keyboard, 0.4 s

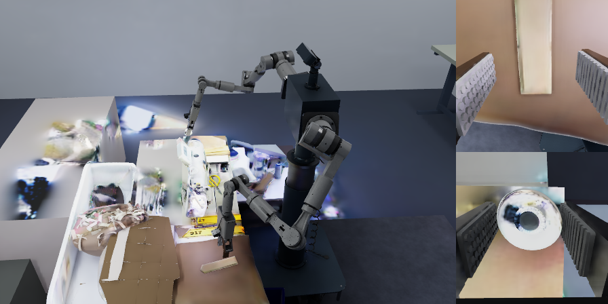R -245 1297 2125, -31 95 -1, -5 -1 100, 47. L -20 1265 1138, -8 100 -3, -33 1 95, 60. Camera 1365, 0 56 83, 100 0 0

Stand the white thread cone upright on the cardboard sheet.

R> f37 w3 x11
